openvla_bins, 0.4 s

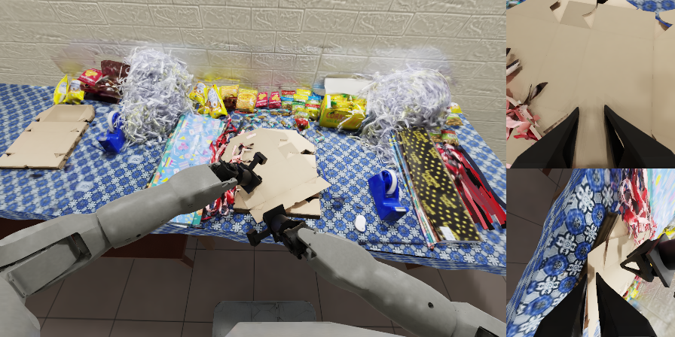R 53 164 709, -31 -4 95, -36 -92 -16, 14. L 11 43 808, 46 11 88, 65 63 -42, 40. Base. Head 0 56. Camera 732, 0 -56 -83

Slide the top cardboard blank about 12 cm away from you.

128 124 130 127 129 128 38 133 116 119 127 128 128 114 128 128 128 128 128
